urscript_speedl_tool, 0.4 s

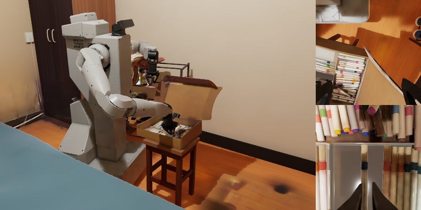R 95 832 1724, 23 92 32, 80 0 -60, 13. L -42 576 2059, -4 100 -3, 34 4 94, 89. Camera 877, 0 34 94, 100 0 0

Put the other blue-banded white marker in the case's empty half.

speedl(in_tool([-0.008, -0.015, 0.017, 0.00, 0.00, 0.00]), a=5) # right
rq_move(218) # right
speedl(in_tool([0.000, 0.000, 0.000, 0.00, 0.00, 0.00]), a=5) # left
rq_move(3) # left
